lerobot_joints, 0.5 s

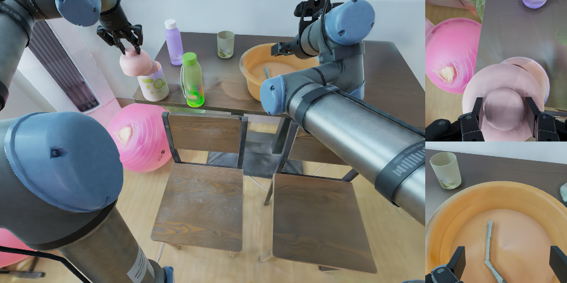R joints -67 -100 -96 -25 78 10, 726 -193 539, 76 10 -64, 13 -99 0, 87. L joints -74 -109 -65 -79 87 11, 714 344 548, 30 2 -95, 6 -100 0, 46. Camera 74 -9 923, 58 8 -81, 9 -100 -4
{"right_j1.pos": -66.6, "right_j2.pos": -99.7, "right_j3.pos": -96.2, "right_j4.pos": -25.2, "right_j5.pos": 78.0, "right_j6.pos": 9.7, "right_grip.pos": 100, "left_j1.pos": -74.1, "left_j2.pos": -108.8, "left_j3.pos": -64.5, "left_j4.pos": -79.2, "left_j5.pos": 86.6, "left_j6.pos": 10.8, "left_grip.pos": 53}

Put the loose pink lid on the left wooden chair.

{"right_j1.pos": -66.6, "right_j2.pos": -99.7, "right_j3.pos": -96.2, "right_j4.pos": -25.2, "right_j5.pos": 78.0, "right_j6.pos": 9.7, "right_grip.pos": 100, "left_j1.pos": -73.7, "left_j2.pos": -106.6, "left_j3.pos": -65.7, "left_j4.pos": -80.3, "left_j5.pos": 86.4, "left_j6.pos": 11.2, "left_grip.pos": 7}
